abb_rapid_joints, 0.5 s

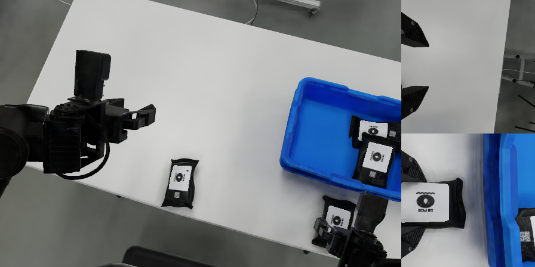R joints -11 -54 60 -91 -83 13 -34, 306 -304 17, 37 -2 -93, -6 -100 0, 59. L joints 5 29 0 -128 87 65 56, 401 201 263, 57 -13 -81, -1 -99 15, 59. Camera 152 -1 1013, 29 8 -95, 25 -97 0
T_ROB_R: MoveAbsJ [-10.9,-54.2,59.8,-91.3,-83.0,13.2,-33.8], vmax, fine, tool0;
T_ROB_R: g_MoveTo 59.4;
T_ROB_L: MoveAbsJ [4.5,29.3,0.1,-127.7,86.6,65.2,55.6], vmax, fine, tool0;
T_ROB_L: g_MoveTo 58.7;

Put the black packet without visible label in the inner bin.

T_ROB_R: MoveAbsJ [-9.7,-61.5,58.1,-102.8,-87.6,14.0,-38.8], vmax, fine, tool0;
T_ROB_R: g_MoveTo 18.2;
T_ROB_L: g_MoveTo 59.5;
